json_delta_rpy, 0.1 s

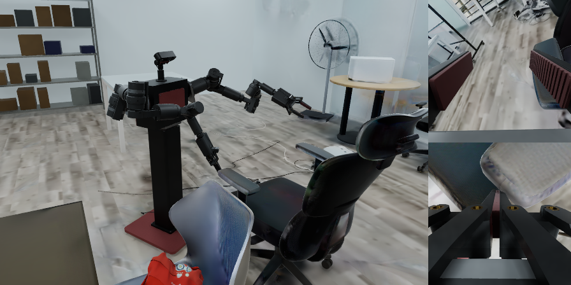R 502 -197 673, 43 20 -88, 40 -91 -1, 0. L 740 365 907, 91 3 -41, -21 -83 -52, 70. Camera 1330 -1475 1393, -53 78 -34, 83 56 0

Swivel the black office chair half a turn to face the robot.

{"right": {"position": {"x": 2.7, "y": -4.4, "z": -0.3}, "rotation": {"roll": 0.0, "pitch": 0.1, "yaw": -0.6}}, "left": {"grip": 0.82}}
